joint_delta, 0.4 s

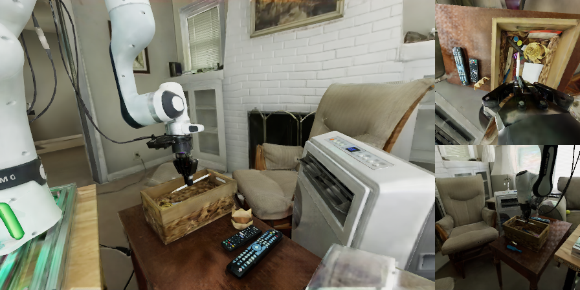R joints 28 27 -10 -143 -28 166 34, 415 123 140, 1 -18 -98, -22 96 -18, 6. Camera 177 -549 452, 46 85 -25, 87 -49 -7

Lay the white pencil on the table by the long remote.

R475460523475516467465494
